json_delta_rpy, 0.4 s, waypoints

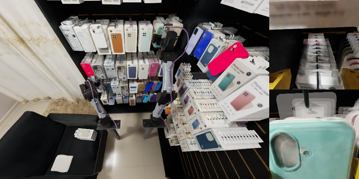R 455 -234 908, 99 0 16, 0 -100 -2, 91. L 473 406 418, 98 7 -20, 7 -100 -2, 60. Camera -256 -7 1181, 61 -3 -80, -4 -100 2

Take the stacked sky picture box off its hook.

{"right": {"position": {"x": -46.2, "y": 2.3, "z": 18.4}, "rotation": {"roll": -0.7, "pitch": -4.2, "yaw": 0.5}}, "left": {"position": {"x": 0.6, "y": 0.2, "z": -32.5}, "rotation": {"roll": -1.5, "pitch": 3.8, "yaw": 0.1}, "grip": 0.65}}
